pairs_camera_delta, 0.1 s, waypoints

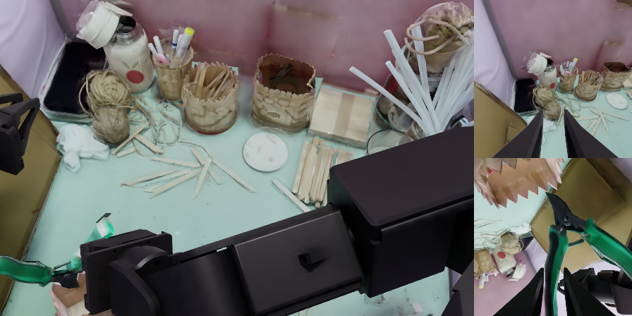R -170 111 611, -66 -13 74, -75 13 -65, 22. L -276 -70 660, 32 -59 74, 94 30 -17, 22. Camera 812, 0 -49 -87

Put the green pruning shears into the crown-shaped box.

R: position x=-1 y=+8 z=+15 rotation rx=+0.3 ry=-0.2 rz=+0.6 grip=-22 | L: position x=-1 y=+0 z=+0 rotation rx=+0.0 ry=+0.1 rz=-0.1 grip=+2
